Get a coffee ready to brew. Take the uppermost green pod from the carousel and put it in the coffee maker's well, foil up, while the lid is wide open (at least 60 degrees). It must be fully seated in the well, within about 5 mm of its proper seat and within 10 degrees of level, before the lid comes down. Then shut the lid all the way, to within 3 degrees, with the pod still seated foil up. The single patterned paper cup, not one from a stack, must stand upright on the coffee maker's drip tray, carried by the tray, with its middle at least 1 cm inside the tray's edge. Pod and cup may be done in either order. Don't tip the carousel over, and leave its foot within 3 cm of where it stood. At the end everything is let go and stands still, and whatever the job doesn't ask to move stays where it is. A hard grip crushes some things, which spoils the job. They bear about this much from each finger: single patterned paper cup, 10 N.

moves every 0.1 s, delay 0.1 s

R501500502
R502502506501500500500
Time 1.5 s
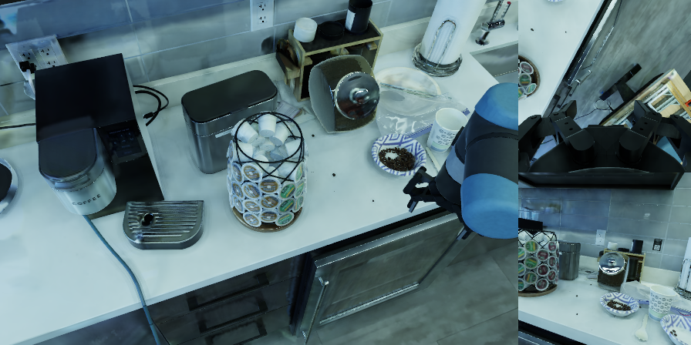C554 R581670345500600499578499438085

R505504514503499500500
R507507521504499500500
R510509529505499499500
R513512534506499499500
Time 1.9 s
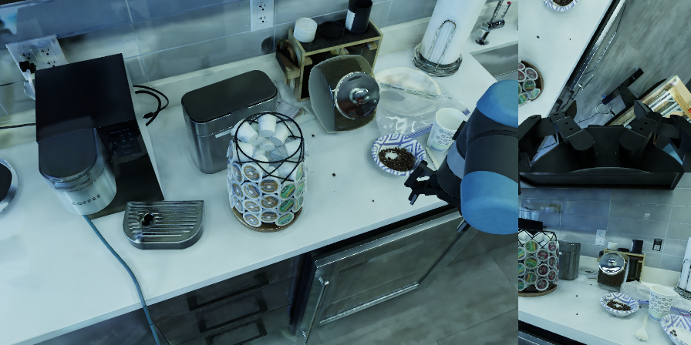C554 R584671352501600504579502439085

R515515540507498499500
R517517544508497499500
R519519548509497499500
R521520551510497498500
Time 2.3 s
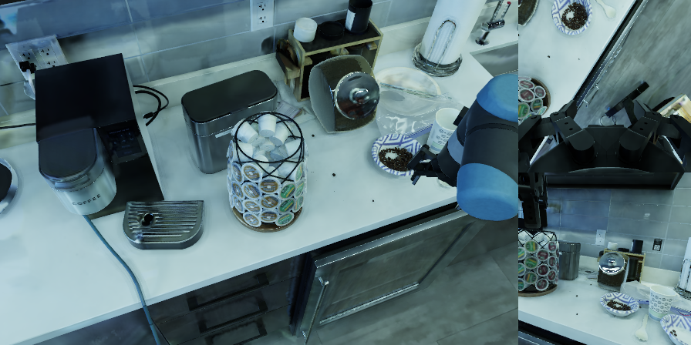C554 R591676370503599517581507442085

R523522553510497498500
R524524554511497497500
R525525553512497497500
R525526552513496497500
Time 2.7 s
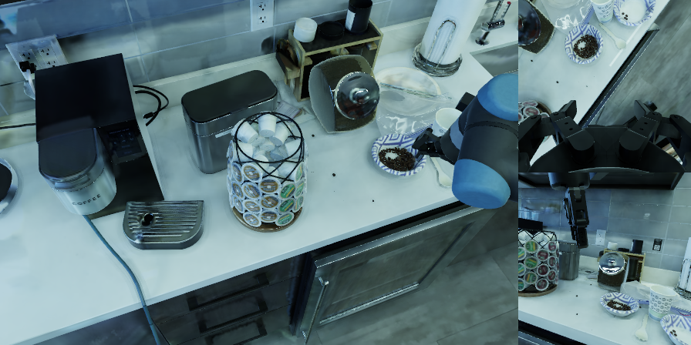C554 R599682388506595530583512446085

R526526551513496496500
R527527550513496496500
R526527547513496495500
R526528543513496495500
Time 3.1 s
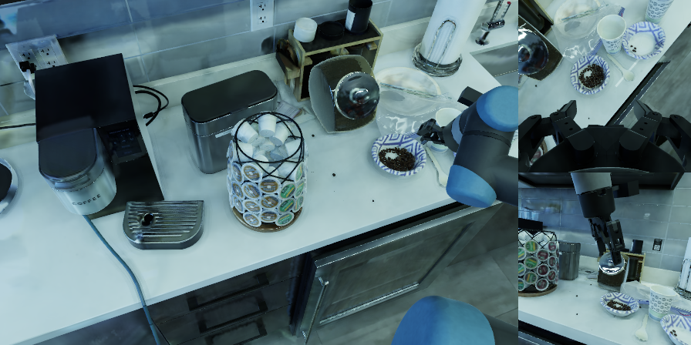C554 R608690407509588547587516453085

R524528539513496494500
R524527536512496493500
R522526531512496493500
R521526527512496493500
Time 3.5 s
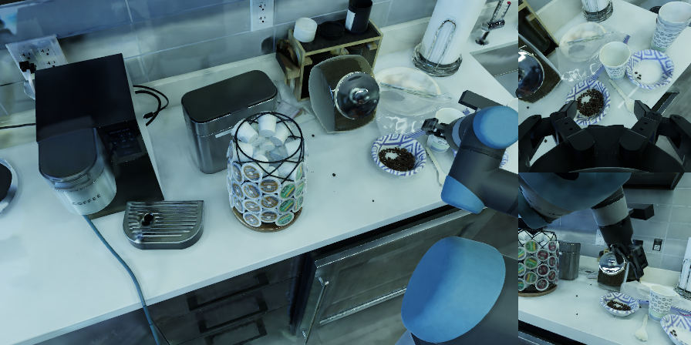C554 R617698421514578562591515460085

R519525522512496493500
R517524519511496492500
R515523515511496492500
R513522511510496492500
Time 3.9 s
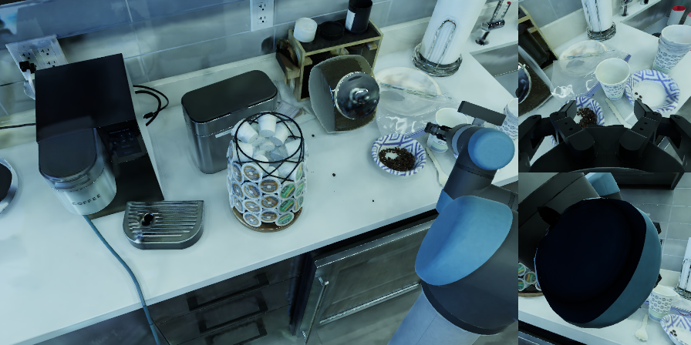C554 R624705429518565574594512467085

R512521507510497493500
R510519504509497493500
R508518502508498494500
R506516500507497494500
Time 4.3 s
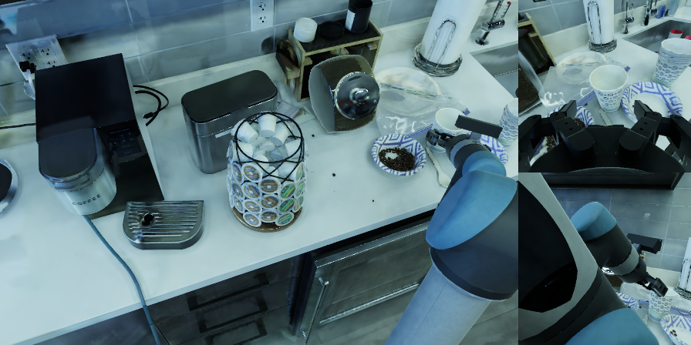C554 R628711432520553582596507472085

R505514499506498494500
R504513498505498495500
R503511497504499496500
R502510496503499497500
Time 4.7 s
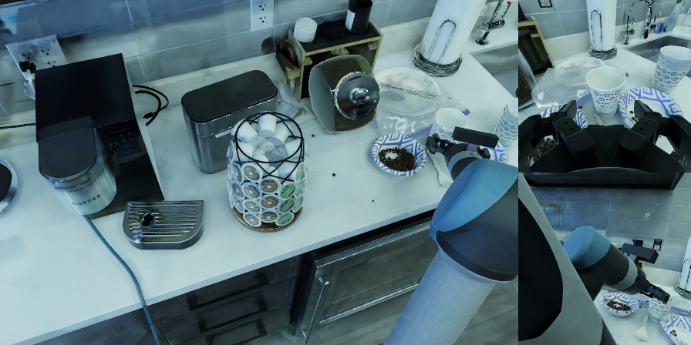C554 R629714432522545587597502475085

R501508496502499497500
R500507497
R500505498
R500505498
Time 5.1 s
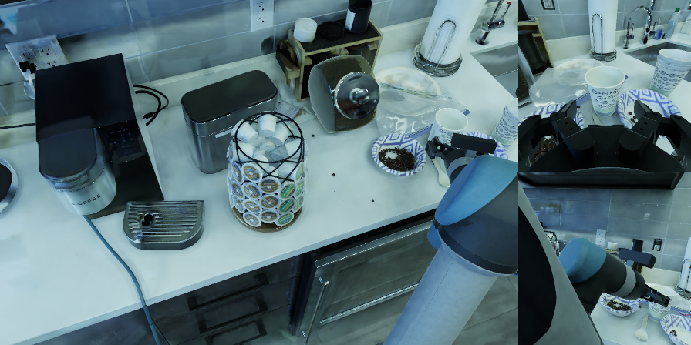C554 R630715431522542588597500475085

R500504498
R499504498
R499502499
hold
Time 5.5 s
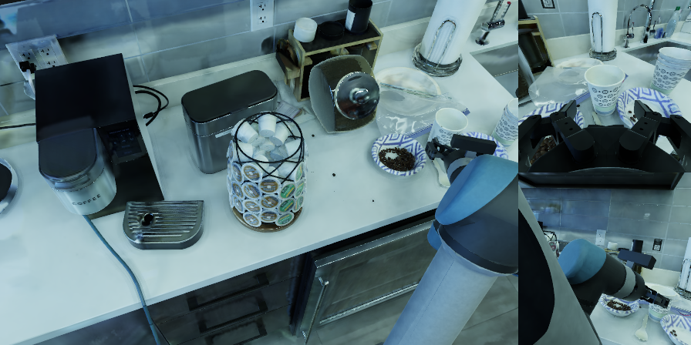C554 R630716431522543588597500475085

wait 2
R502504507
R508514525
R513527547
R515537560
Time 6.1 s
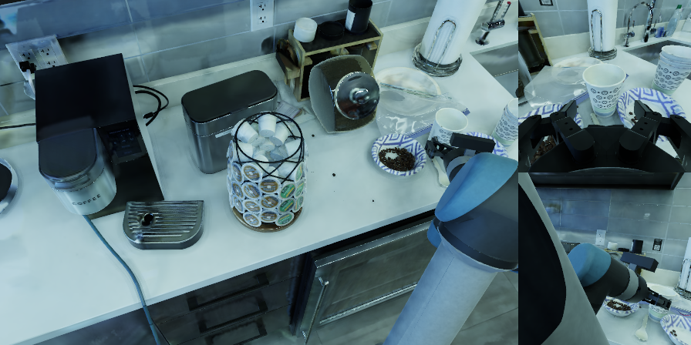C554 R632720438522543588597500476085

R512538557
R507528540
R503514519
R500503506
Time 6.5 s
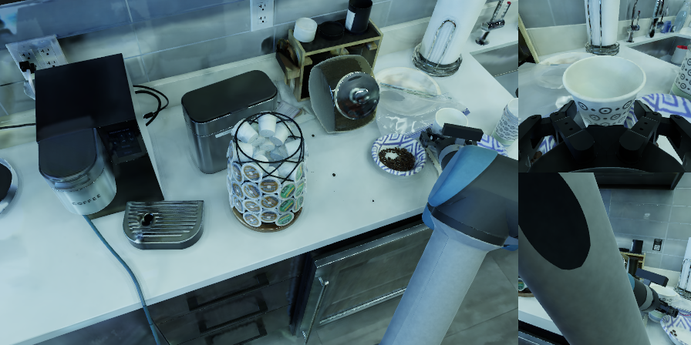C554 R636731454522543588597500476085

hold
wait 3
R500494501501500500494
R500488500501500500494
R500488500501500500494
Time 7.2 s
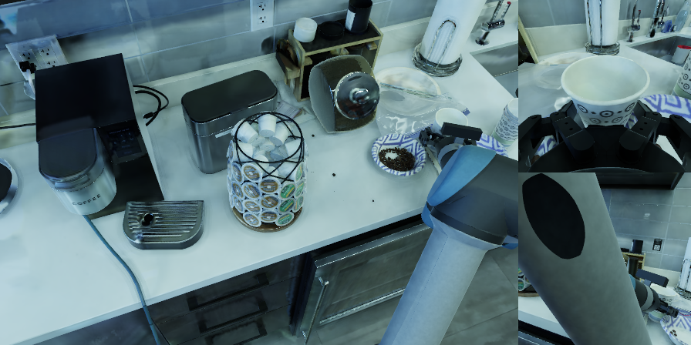C554 R636730454522543588597500476079

R500486500
R500485500
R500485500
R500485499
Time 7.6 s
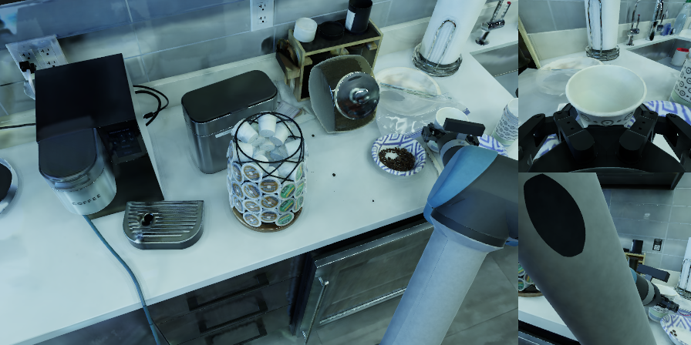C554 R636726454522542588597500475079

R500484499
R500485499
R500485500
R500484500
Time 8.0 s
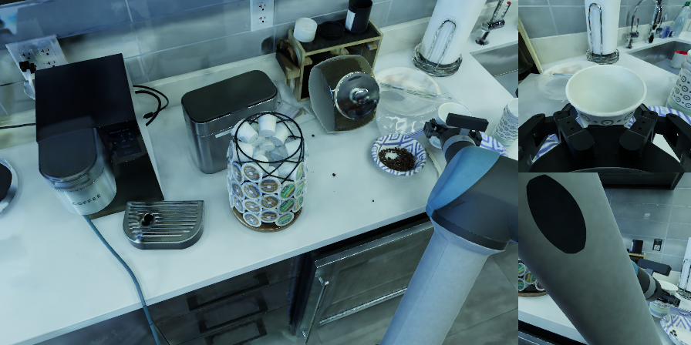C554 R636722454522542588597500476079

R500485499
R500484499
R500483500
R500486500
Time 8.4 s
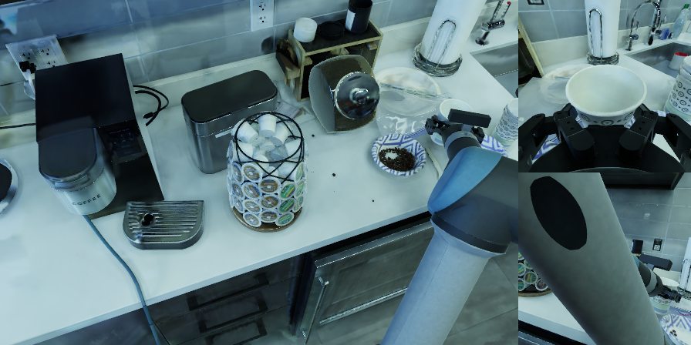C554 R636717454522543588597500476079

R500492500
R500496500
R500496500
R500496499
R500497499
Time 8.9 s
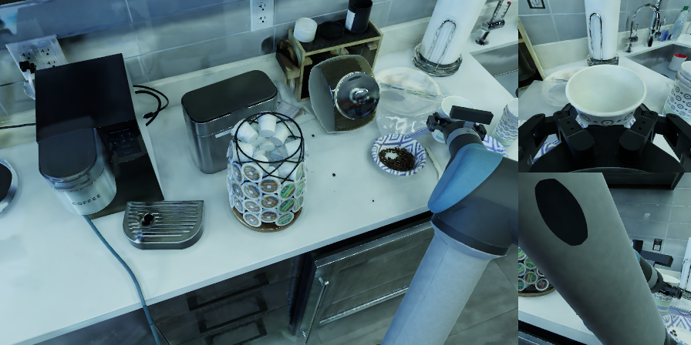C554 R636716454522542588597500475079

hold
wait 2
R496496499
R483488497499499500500
R463475493499498500500
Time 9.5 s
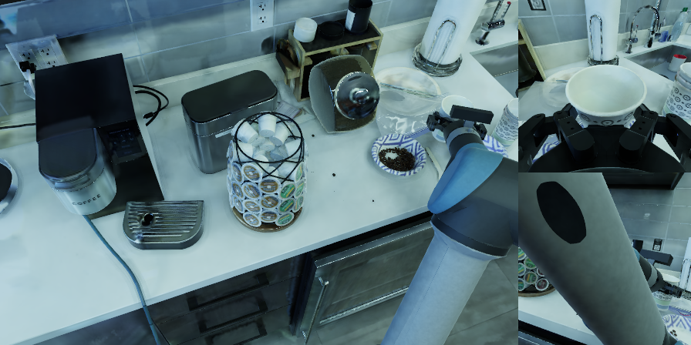C554 R634714454522542588597500476079

R441463487499496500500
R424453478499495500500
R410446467498494500500
R400443454498494500500
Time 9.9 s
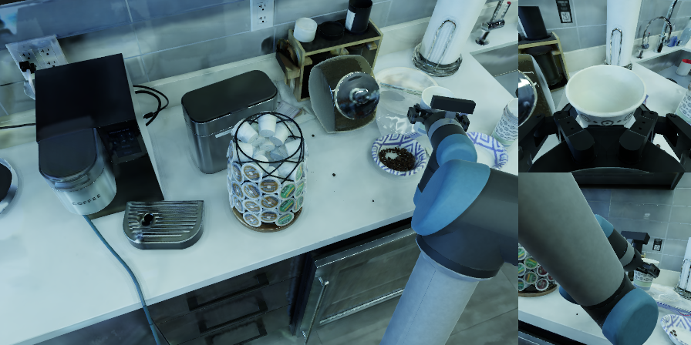C554 R609698447517544588598500481079

R394443439498493500500
R393446424499492500500
R397451409499492500500
R405459398499492500500
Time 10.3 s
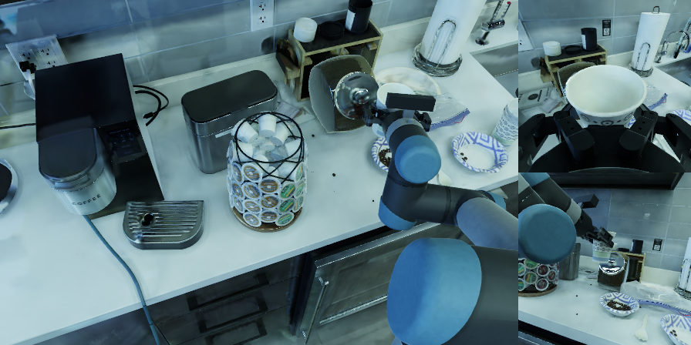C554 R571677422509545589600499491079

R417469389498491500500
R430479385499491499500
R444489384499491499500
R457498389500492499500
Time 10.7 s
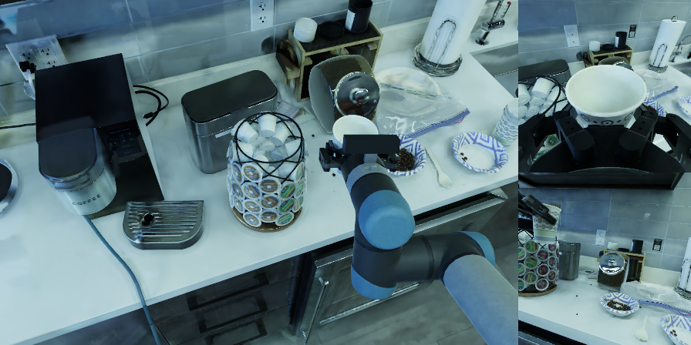C554 R543668381499546589600499502079

R470506396499492499500
R481512406500493499500
R490516418500494499500
R496518433500495500500
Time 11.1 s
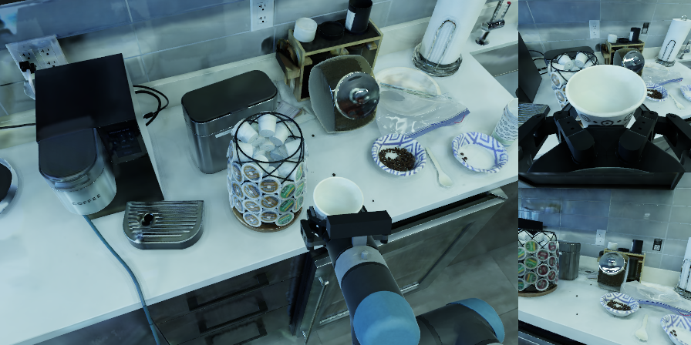C554 R535670345491545589599498511079

R499517447499495500500
R501515462499496500500
R501510477
R501506491
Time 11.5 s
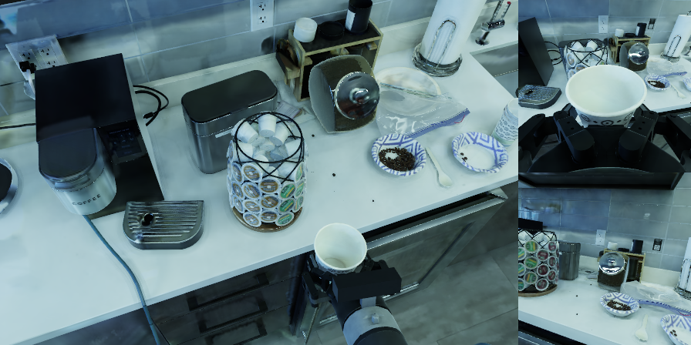C554 R535675330487546588599498516079

R500503498
R500503500
R500503500
R500503500
R500502500
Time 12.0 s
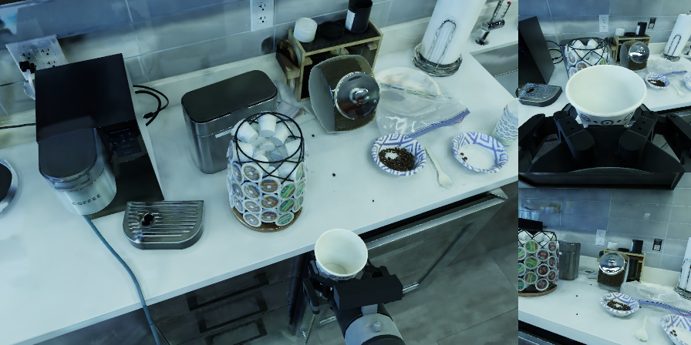C554 R535675329487546588599498516079

hold
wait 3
R498499502
R494496506
R488490513501499500500
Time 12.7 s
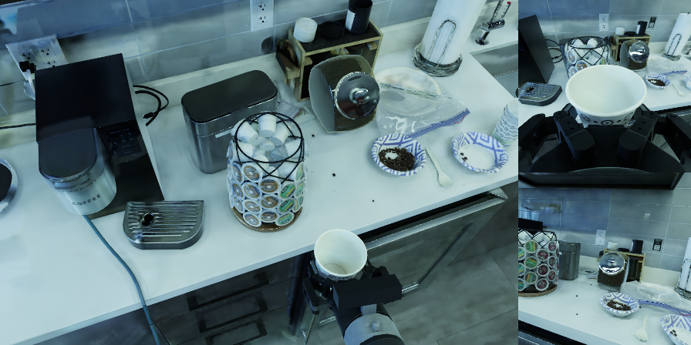C554 R534676330487546588599498516079

R480484521501498500500
R472480528501497500500
R464480535501496500500
R457482541501496501500
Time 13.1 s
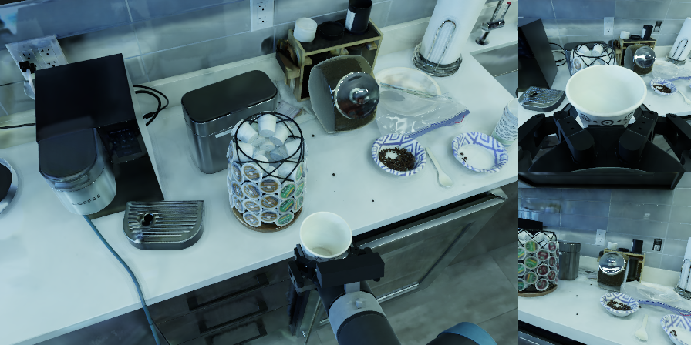C554 R525670339484546588598497519079

R449486546501496501500
R441492549501496501500
R434501552501496501500
R429510552501495501500
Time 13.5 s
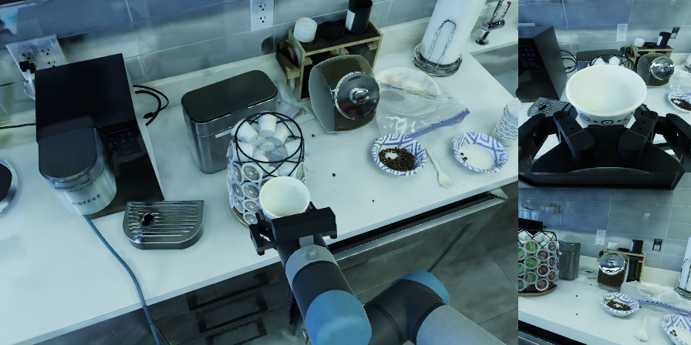C554 R505668357480545587597498524079

R425520550501495501500
R423530546501495501500
R423539542501495502500
R425546536501496502500
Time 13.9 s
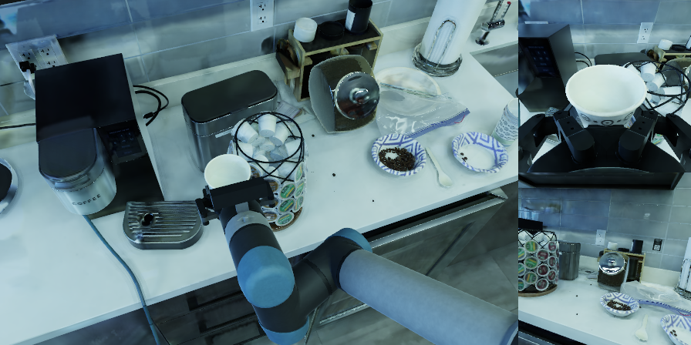C554 R478678374474544586595499530079

R430551529501496502500
R435554522501496501500
R443554516501496501500
R451550511501497501500
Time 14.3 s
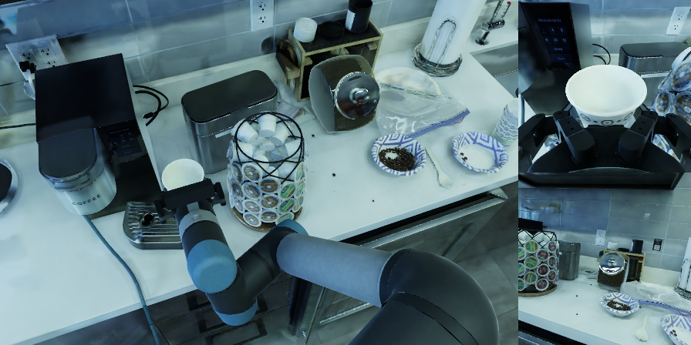C554 R452700383468543585594499535079

R461543506
R472532503500498501500
R483520502
R492508501
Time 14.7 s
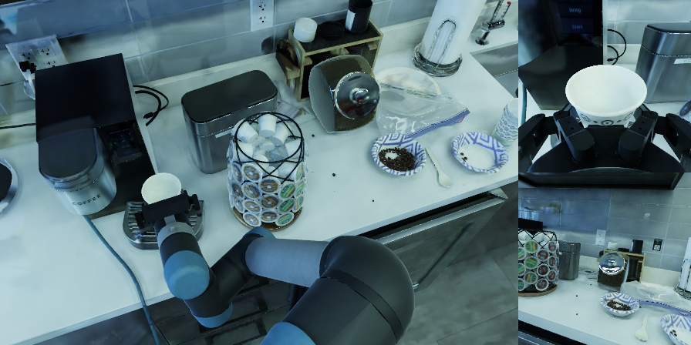C554 R443712385466543584593500537079

R496501500
R498498500
R498498500
hold
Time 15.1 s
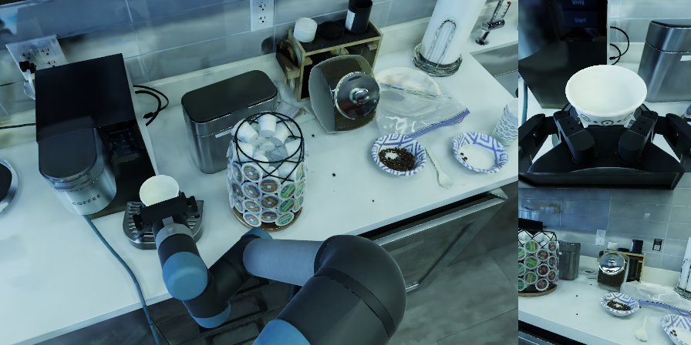C554 R443712385466543584593500537079

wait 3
R500509499
R499526497
R498533496500499500500
R499523497
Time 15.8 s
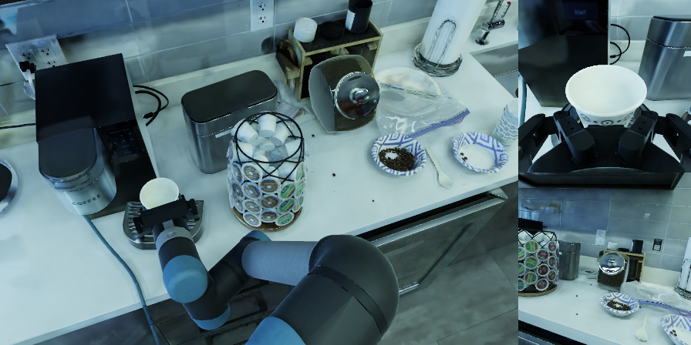C554 R442718384466542584593501537079

R500508498
R501502499
R501502499
hold
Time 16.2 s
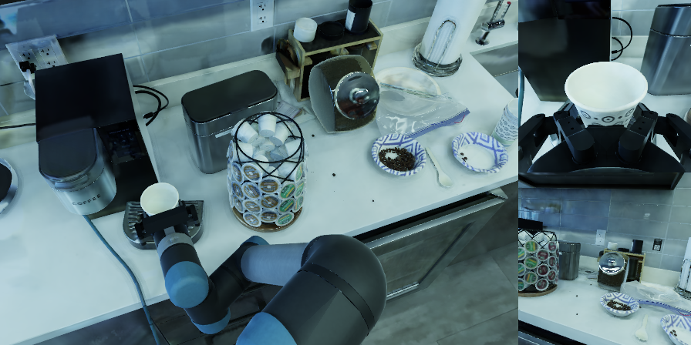C554 R442720384465542584592501538079

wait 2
R501500500500500499506
R501500500500500499506
R500500500500500500506
hold
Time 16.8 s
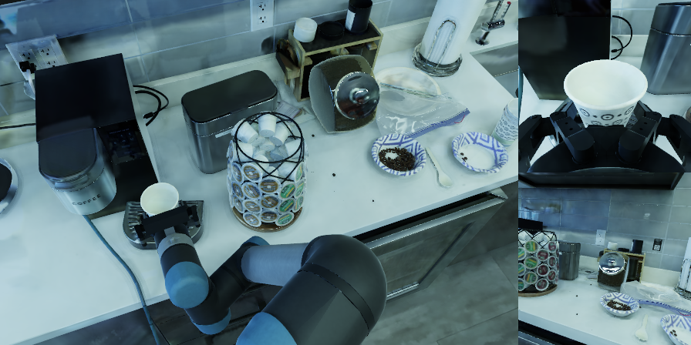C554 R442721383466543584592500538085

hold
hold
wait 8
R507488481
R522468446
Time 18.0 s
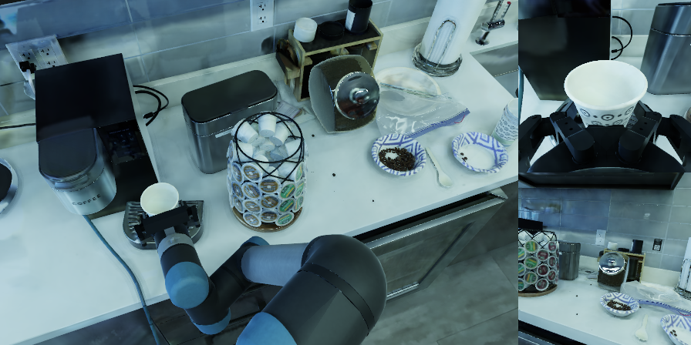C554 R443720382465543584592500538085

R529461431
R520475454
R506492486
R500500500
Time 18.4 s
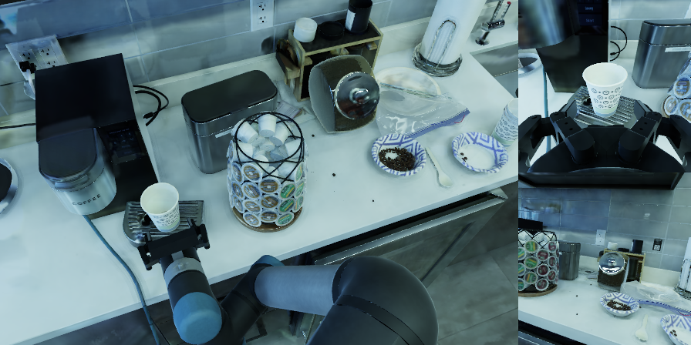C554 R450710365465542584592500538085

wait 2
R498499500
R492495500499499499500
R483489500497498499500
R474481499496498498500
R468474497495498498500
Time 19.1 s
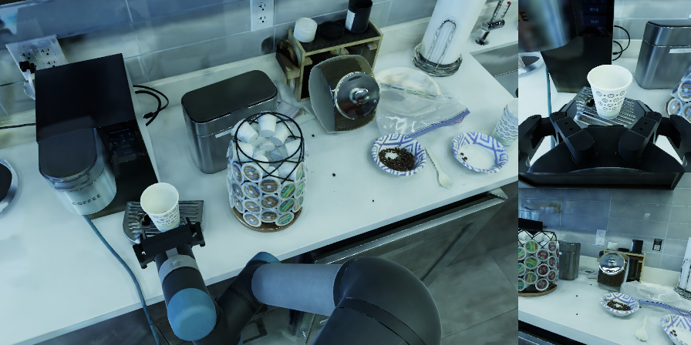C554 R445707365465546582592500540085

R464467494494497497500
R463462492493496497500
R464457488493496497500
R467455485493497497500
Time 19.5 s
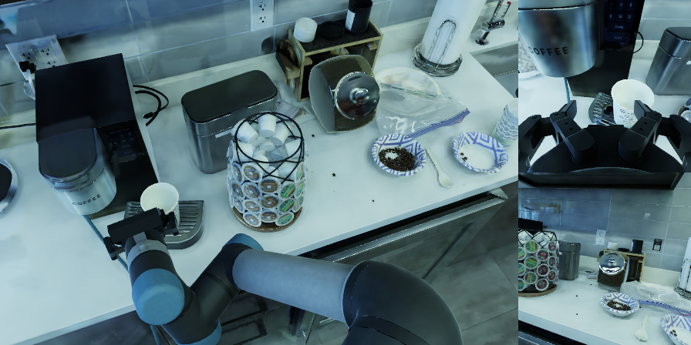C554 R432695363464554576590499543085

R471453482493497497500
R476454481493497497500
R481457480494497498500
R486462482495498498500
